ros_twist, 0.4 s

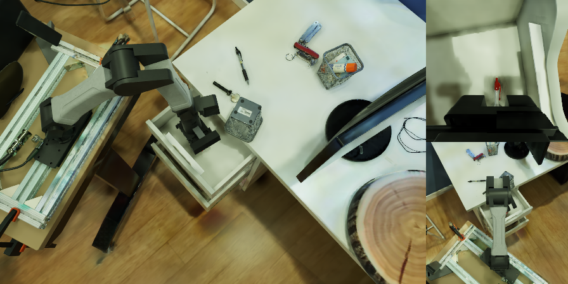R 280 212 -122, 24 -17 -96, -53 -85 2, 9. Camera 508 -100 1031, -12 26 -96, 90 43 0

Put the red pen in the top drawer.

twist: {linear: {x: -0.002, y: -0.001, z: -0.002}, angular: {x: 0.01, y: 0.02, z: 0.01}}
gripper: {position: 0.019}
